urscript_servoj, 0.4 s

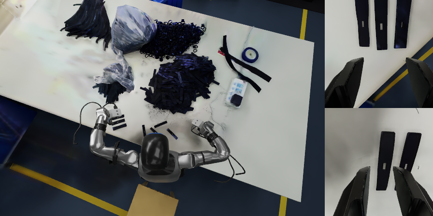R joints -23 -81 26 -21 25 66 49, 186 -286 31, 0 0 -100, 77 -64 0, 26. L joints -92 91 -91 11 -17 22 -73, 263 313 96, 0 -1 -100, -96 -28 1, 49. Camera -14 -26 1133, 32 0 -95, -2 -100 -1
servoj([-0.3966, -1.4060, 0.4582, -0.3743, 0.4317, 1.1475, 0.8548]) # right
rq_move(173) # right
servoj([-1.6067, 1.5799, -1.5894, 0.1918, -0.3050, 0.3806, -1.2723]) # left
rq_move(101) # left

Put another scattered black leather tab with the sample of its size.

servoj([-1.0343, -1.1492, 0.9465, -0.6496, 0.2558, 1.4587, 1.0366]) # right
rq_move(120) # right
rq_move(99) # left
